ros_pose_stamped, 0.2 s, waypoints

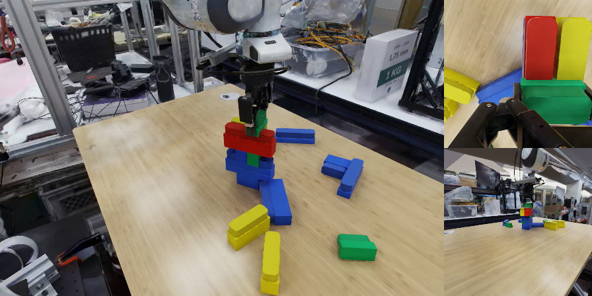R 602 36 177, -1 1 -100, 88 47 0, 63. Camera 233 -405 494, 43 71 -55, 83 -55 -6
pose: {position: {x: 0.6017, y: 0.0361, z: 0.1767}, orientation: {x: -0.515, y: -0.857, z: -0.002, w: 0.004}}
gripper: {position: 0.0626}

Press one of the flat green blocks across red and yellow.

pose: {position: {x: 0.6072, y: 0.0368, z: 0.1613}, orientation: {x: -0.517, y: -0.856, z: -0.002, w: 0.004}}
gripper: {position: 0.0488}
